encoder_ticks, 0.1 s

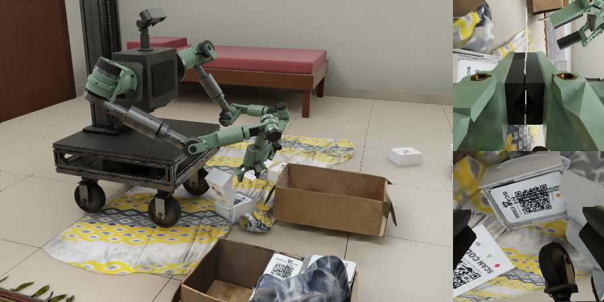R joints 155 -99 -98 -41 39 108 77, 428 0 221, -31 29 -90, -67 -75 -1, 73. L joints 63 77 -84 -71 -92 79 -2, 446 204 238, -5 -93 -36, -12 -35 93, 1. Camera 949 -1670 987, -33 88 -34, 94 35 0
3814,923,930,1584,2492,3274,2930,73,2767,2926,1088,1245,999,2951,2025,1

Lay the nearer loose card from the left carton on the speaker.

3814,923,930,1584,2492,3274,2930,75,2819,2984,1110,1238,1034,2903,2064,0
